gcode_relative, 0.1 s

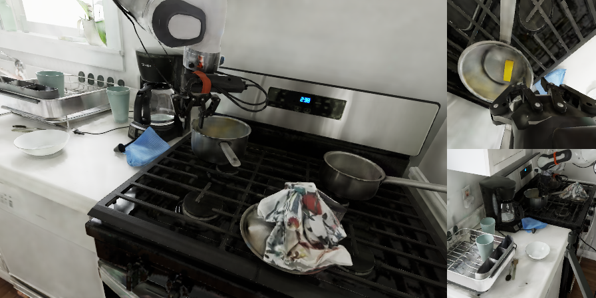R 672 -182 145, 9 13 -99, -78 62 2, 45. Camera 134 -545 408, 80 38 -46, 47 -87 11

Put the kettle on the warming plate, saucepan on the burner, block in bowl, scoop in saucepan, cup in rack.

G91 G1 X-0.1 Y-0.2 Z-3.1 A0.0 B0.0 C0.0 S45.3
